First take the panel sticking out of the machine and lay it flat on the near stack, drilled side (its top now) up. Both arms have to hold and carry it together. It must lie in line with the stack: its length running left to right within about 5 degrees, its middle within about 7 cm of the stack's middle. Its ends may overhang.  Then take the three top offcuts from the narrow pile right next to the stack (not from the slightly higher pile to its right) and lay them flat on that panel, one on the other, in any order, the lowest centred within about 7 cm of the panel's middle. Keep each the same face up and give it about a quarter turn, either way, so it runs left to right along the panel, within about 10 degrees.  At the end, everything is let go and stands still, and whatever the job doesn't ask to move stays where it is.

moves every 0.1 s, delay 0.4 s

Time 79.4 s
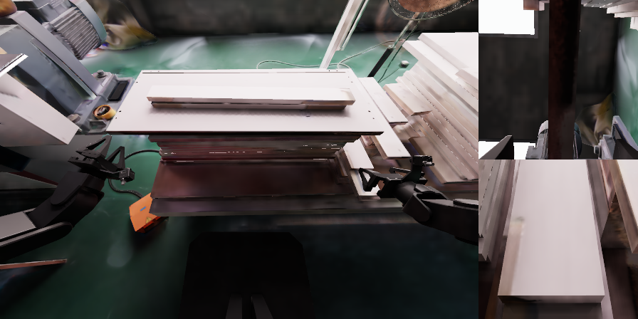C559 R614611309500550587600499500098e647521244 L409586322515499599500600501052e370531237

R494508526
R497503519
R497499514
R496497510
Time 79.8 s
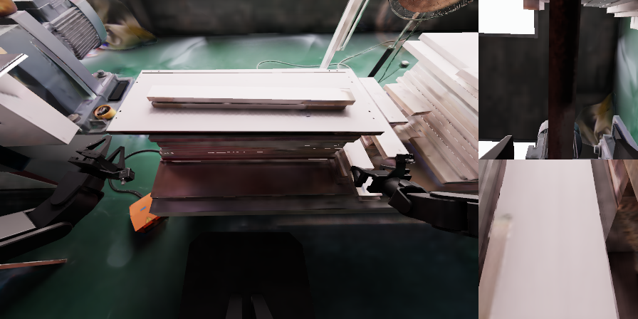C559 R615619315501551586600499500098e644527250 L409586322515499599500600501052e370531237

R495497510
R494497510
R494497509
R495498507501500501460
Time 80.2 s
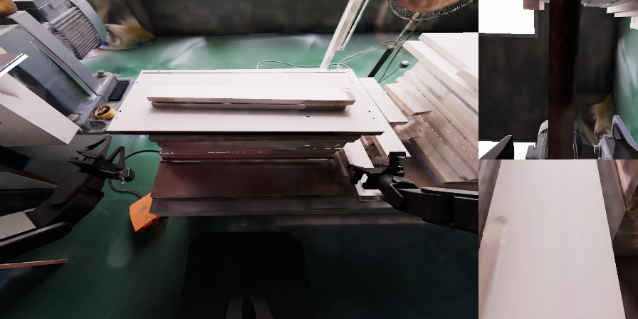C559 R616621318501551586600498500098e643529252 L409586322515499599500600501052e370531237

R498499503500500501460
R499499502500500500460
R500499502500500500460
R499499501500500501460
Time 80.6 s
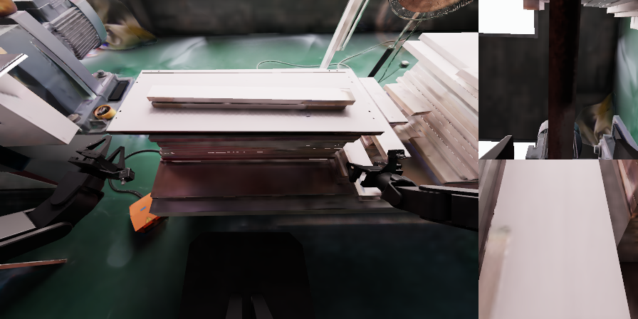C559 R615620319501551586600499499092e643529253 L409586322515499599500600501052e370531237

R500499501500500500460
R500499488
R500499476
R500500463
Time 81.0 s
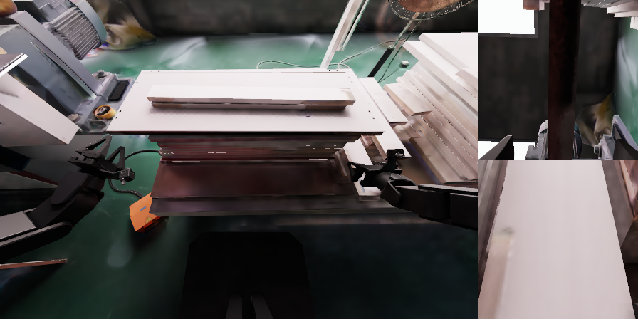C559 R614620320501551586600500499081e643529253 L409586322515499599500600501052e370531237

R502501453e509494476
R504502449e509494475
R504502450
R502499457
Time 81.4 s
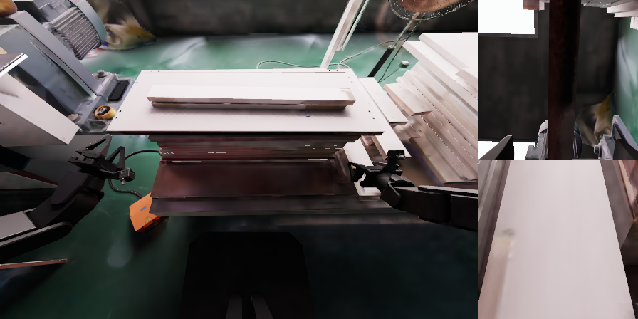C559 R614619318501549587600500499081e643529252 L409586321515499599500600501052e370531237

R501499458
R501499471
R502500483
R502499490499499500519
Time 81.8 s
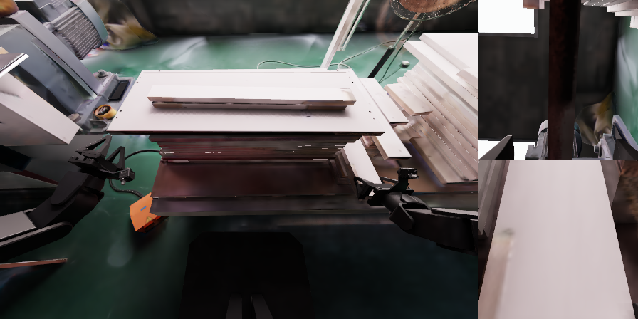C559 R614620303501549587600500499081e645528246 L409586322515499599500600501052e370531237

R502499490499499500519
R503499491499500499518
R504500490
R502501492
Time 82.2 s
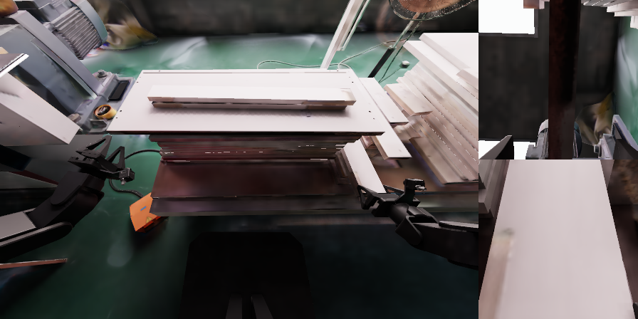C559 R614620296501550587600500499081e646527244 L409586322515499599500600501052e370531237

R501500495
R501500498
R500491509
R500483520
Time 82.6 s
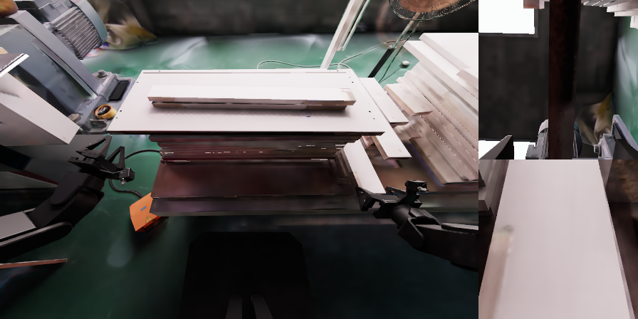C559 R614620295501550587600500499098e646527243 L409586322515499599500600501052e370531237

R500482535
R501485547504500500500
R499493538503500500500
R498499537503499500500
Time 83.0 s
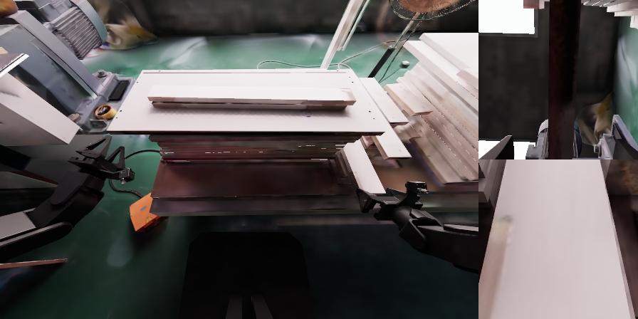C559 R614620294501553585600500499098e646526243 L409586322515499599500600501052e370531237

R496502538
R498507534503500500500
R498513524503500500500
R497512512e496515506
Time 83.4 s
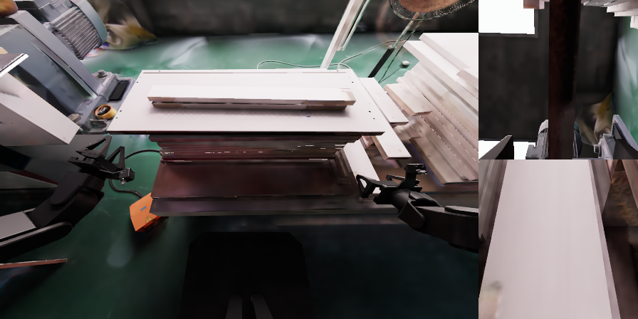C559 R615616305501553585600500499098e646524244 L409586322515499599500600501052e370531237

R499506507e498509501
R499502504
R499502504
R498503502500500500460
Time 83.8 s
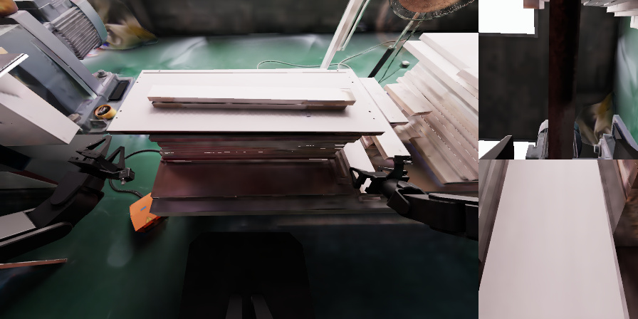C559 R615619314500551586600500500098e645528248 L409586322515499599500600501052e370531237

R498503503500500500460
R497503502500500501460
R497502502500500500460
R498502501500500500460
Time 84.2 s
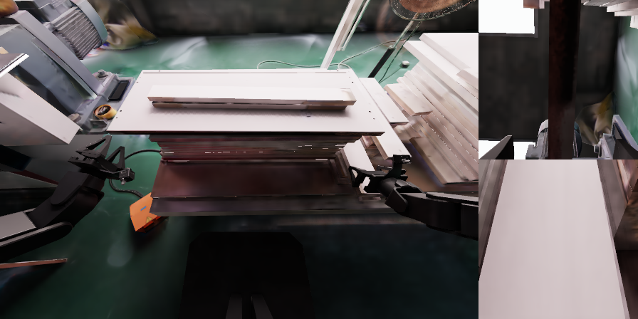C559 R615619315500551586600500500092e645529247 L409586322515499599500600501052e370531237

R497502501500500501460
R498488501501500500490
R499474500502499500490
R500458499503500500490
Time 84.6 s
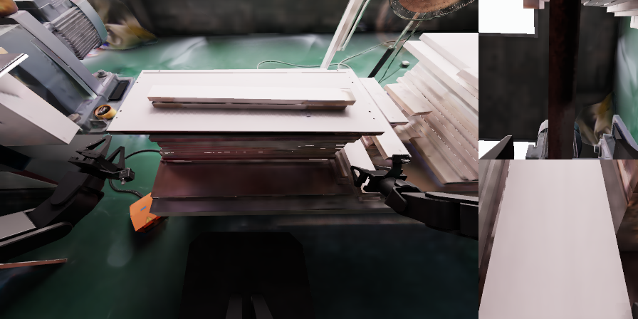C559 R615619315500550586600500500081e645530248 L409586322515499599500600501052e370531237

R502444500505500500490
R502440506507500501490
R501442509509500501490
R500460508507500500490
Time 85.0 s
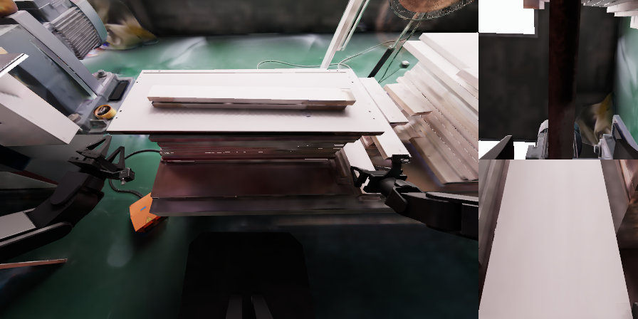C559 R614618313500552585600500500081e645528246 L409586322515499599500600501052e370531237

R500472509507499500490
R500475513507499500490
R502475513508500499490
R503475513508500499490
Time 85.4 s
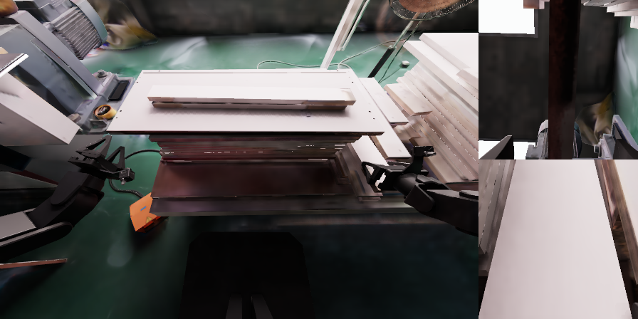C559 R614606311500552585600500499081e648519240 L409586322515499599500600501052e370531237

R502475513508500500490
R501480510506500500490
R502488505503500499490
R501496501
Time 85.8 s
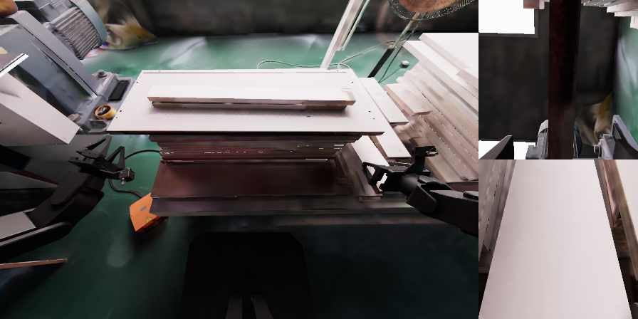C559 R614604311500551586600500499081e648518240 L409586322515499599500600501052e370531237

hold
hold
hold
hold
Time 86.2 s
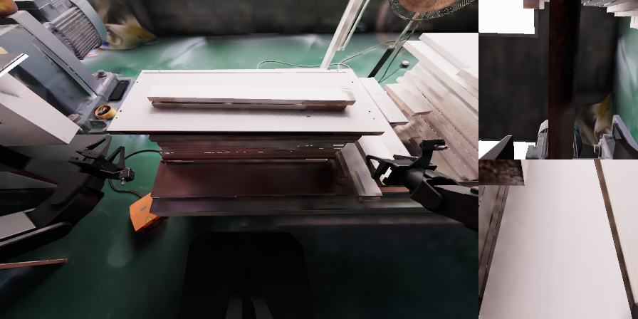C559 R614599314500547588600500500081e648517239 L409586322515499599500600501052e370531237

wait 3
R503497500503500500490
R506495500506500500490
R522497499504500500490
R536504497
R543492496498503497490
R541477497498504496490
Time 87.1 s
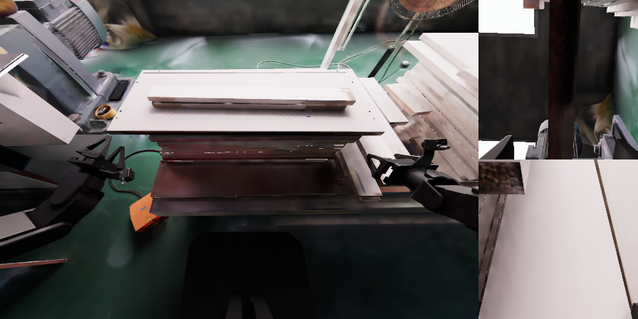C559 R614597314500543590600500500081e648516238 L409586322515499599500600501052e370531237

R523454500
R506437506503500499490
R492432507504498501490
R487435506503497502490
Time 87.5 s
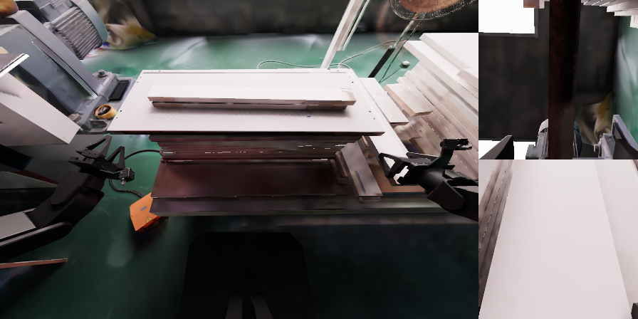C559 R624595313499544590600501501081e649511233 L409586322515499599500600501052e370531237

R478461512502493501490
R470483518502489501490
R464499522499487501490
R472503518499491502490
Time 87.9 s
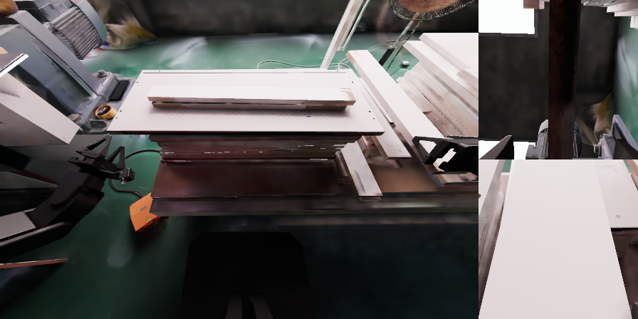C559 R628570314500543590600499500081e648499221 L409586322515499599500600501052e370531237

R474499520501491502490
R473497523502489501490
R468499528501488501490
R473501522500491501490
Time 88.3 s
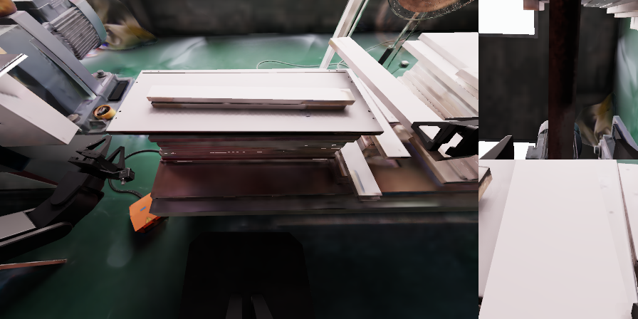C559 R616566320486543589599500515081e648499220 L409586321515499599500600501052e370531237

R475501520501492502490
R472500522501490501490
R467500527501488501490
R473499521501491502490
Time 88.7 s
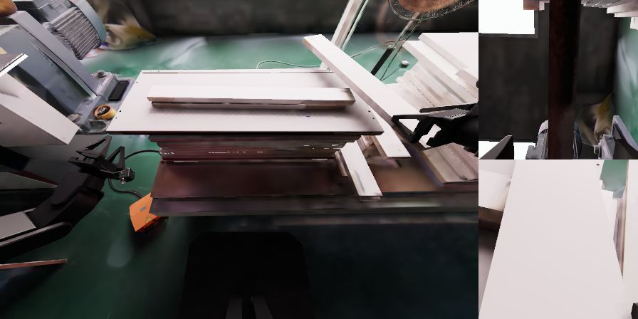C559 R607566327474543587596500529081e649504226 L409586321515499599500600501052e370531237

R474498521501491502490
R472499523500489501490
R465500528500488502490e494527531
R475499520501492502490e496522521
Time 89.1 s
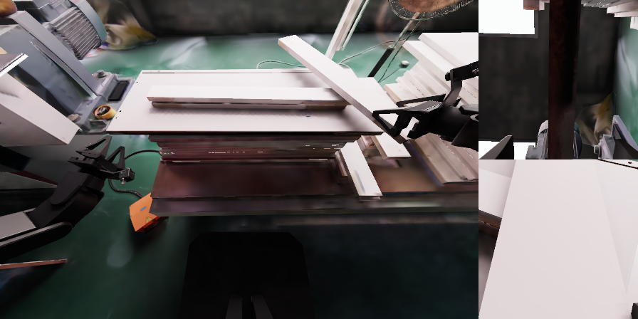C559 R598566332464543583591499540081e649509233 L409586321515499599500600501052e370531237

R476500519501491503490
R472507518498487501490
R472507521498489501490
R470499524501487502490
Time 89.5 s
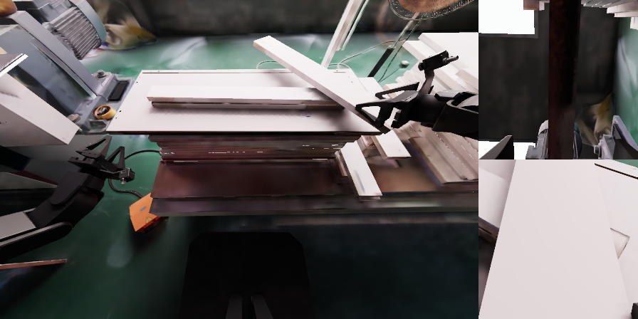C559 R587564341451541577584499555081e647516242 L409586321515499599500600501052e370531237

R470498523500484502490
R468501525499482502490
R470502524500482502490
R477502521499483502490
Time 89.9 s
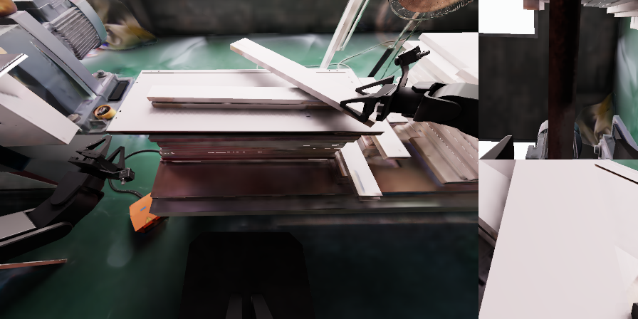C559 R579566344439543567574499567081e645521250 L409586321515499599500600501052e370531237

R480502520499484502490
R483501521499484502490
R482500520498484502490
R482500519499484502490e467508541
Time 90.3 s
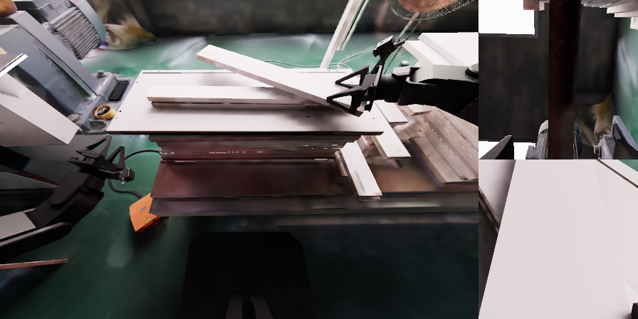C559 R568566350423543547552499586081e639524263 L409586322515499599500600501052e370531237

R482500518499484502490e463507542
R482499516498486504490
R483498517499488503490
R488503513499494503490
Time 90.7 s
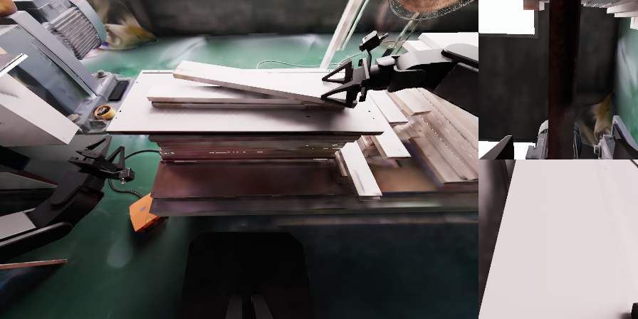C559 R563567354413545522524498597081e629526279 L409586322515499599500600501052e370531237

R489506510498499503490
R493510503498500502490e491499508
R491510500497499502490e493496507
R492509498
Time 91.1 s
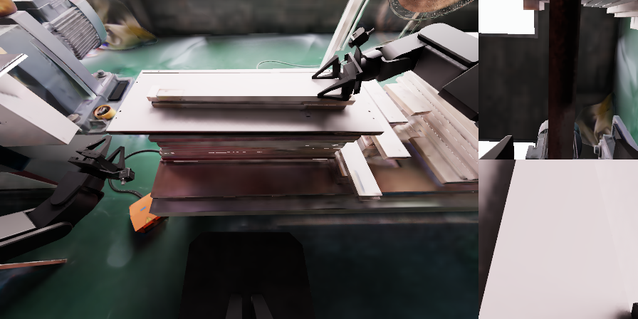C559 R559567357411544505505499600081e619527289 L409586321515499599500600501052e370531237

R492507499
R491512499
R490514498498499500490e493497506
R489514497e494497506
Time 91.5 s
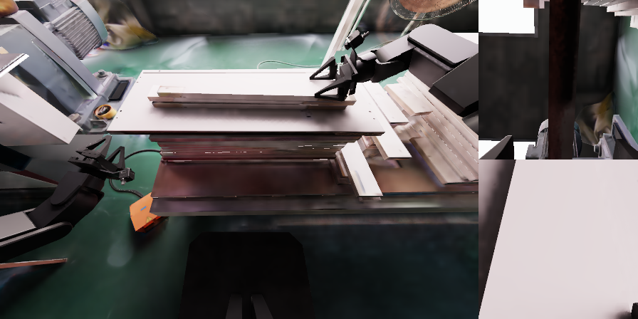C559 R559569359410543506506500600081e616528292 L409586321515499599500600501052e370531237

R492509496497498499490
R493511495498498498519
R494511495498498498519
R493510495498498498518
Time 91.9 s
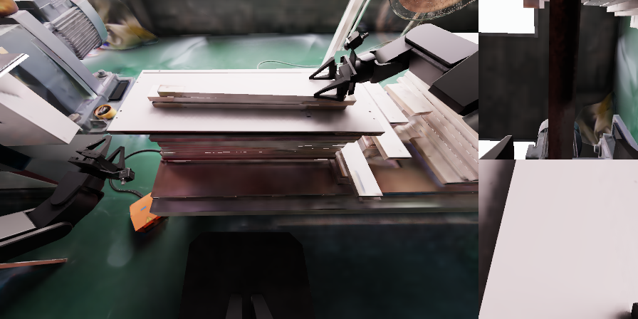C559 R559569360410542507507499600081e616527292 L409586322516499599500600501052e370531237

R495512496497498498500
R496509496
R495509498
R496507499
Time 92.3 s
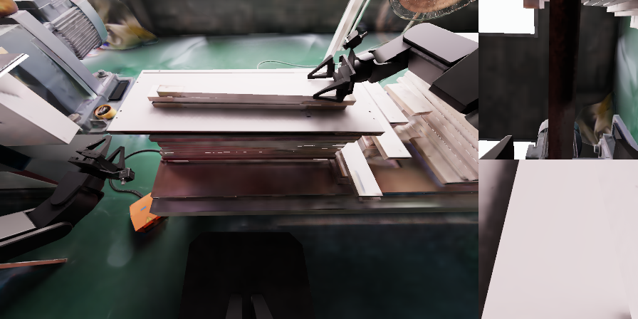C559 R558569360409542506506498600097e616526293 L409586321515499599500600501052e370531237

R498503499
R499504499
R499503499
R499503499
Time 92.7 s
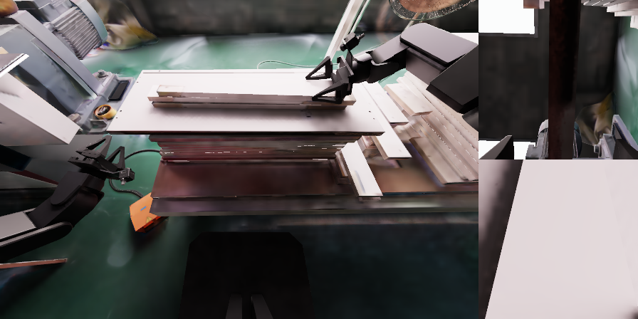C559 R557570359410543504504499600098e615526293 L409586321515499599500600501052e370531237

R500504499
R500503499
R500503499
R501503499
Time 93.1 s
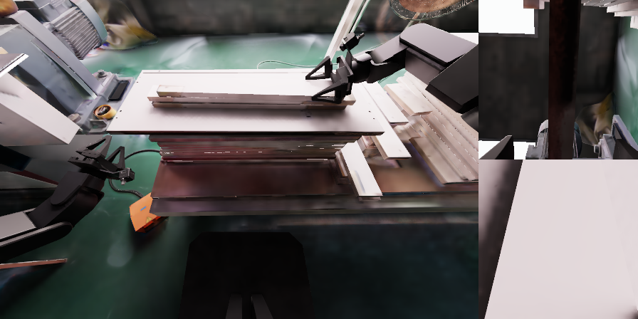C559 R557570360409542504504499600098e615526293 L409586322516499599500600501052e370531237

R501503499
R501503499
R500503499
R500503499
R500503499
R505486498
R509469498
R523451494
R536435493504502500500
R541435493505503500500
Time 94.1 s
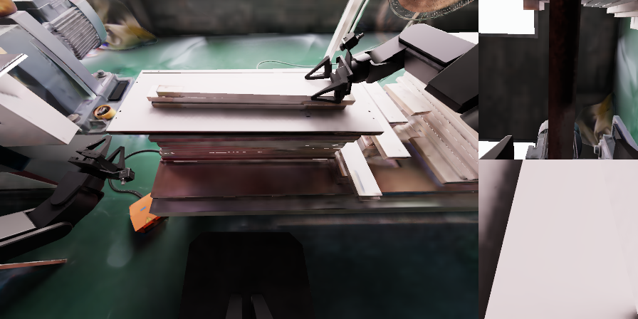C559 R556570359410543503504501600099e615524293 L409586322515499599500600501052e370531237

R533447490504501500500
R517467494503500501500
R507479498504500501500
R503483500504500502500
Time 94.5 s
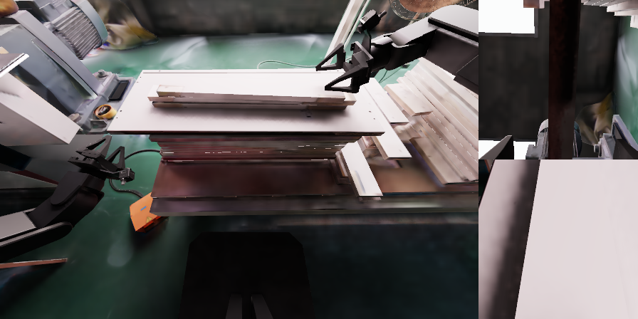C559 R563557356410543502504504600099e619517291 L409586321515499599500600501052e370531237

R503483499503500502500e504489495
R504483501503501502500e504489495
R506485500503501500500
R505485501503501502500
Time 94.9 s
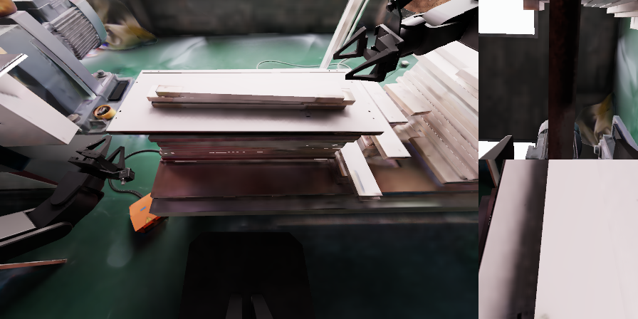C559 R568551354410545502504503600099e622510288 L409586321515499599500600501052e370531237

R503490501
R499493501
R499497501
hold
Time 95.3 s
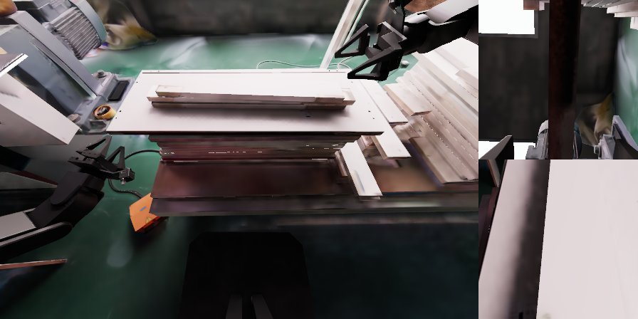C559 R569549353410544503504502600099e622508288 L409586321515499599500600501052e370531237

hold
hold
hold
hold
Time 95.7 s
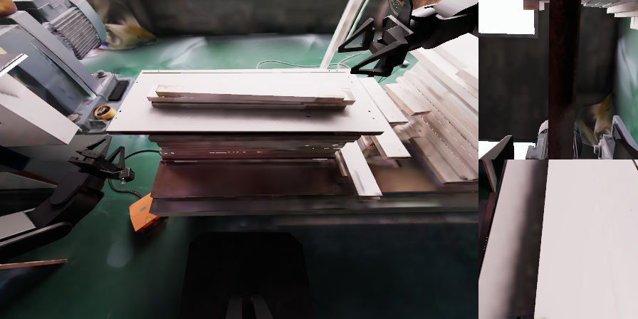C559 R569546354410543504504500600099e623508287 L409586321515499599500600501052e370531237

hold
hold
hold
hold
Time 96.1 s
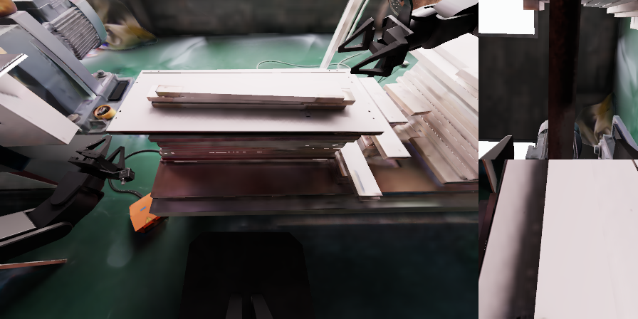C559 R569546354410543504504500600099e623508287 L409586321515499599500600501052e370531237

hold
hold
hold
hold
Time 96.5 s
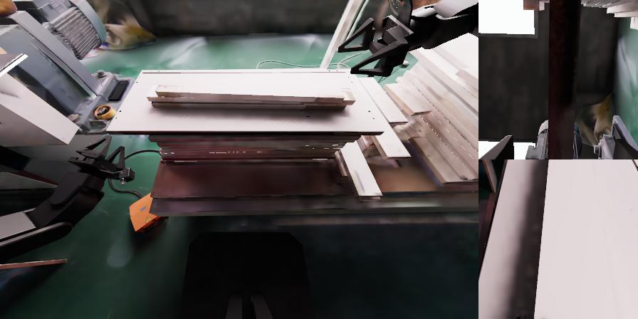C559 R569546354410543504504500600099e623508287 L409586321515499599500600501052e370531237

hold
hold
hold
hold
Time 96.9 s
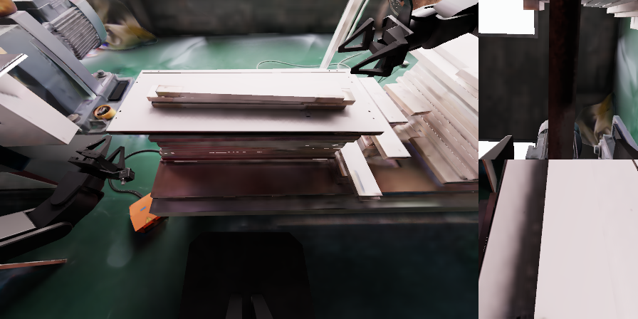C559 R569546354410543504504500600099e623508287 L409586321515499599500600501052e370531237

done
